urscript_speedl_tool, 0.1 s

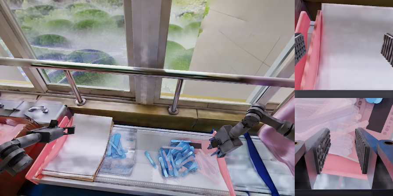R 369 723 351, -8 99 10, -18 -11 98, 29. L -420 647 439, 2 69 72, 100 1 -4, 81. Base. Camera 808, 2 69 72, 100 -3 0

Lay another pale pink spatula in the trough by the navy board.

speedl(in_tool([0.059, -0.015, 0.001, -0.04, 0.04, -0.11]), a=5) # right
rq_move(161) # right
speedl(in_tool([0.000, 0.000, 0.000, 0.00, 0.00, 0.00]), a=5) # left
rq_move(0) # left
set_base([0.000, 0.000, 0.00])
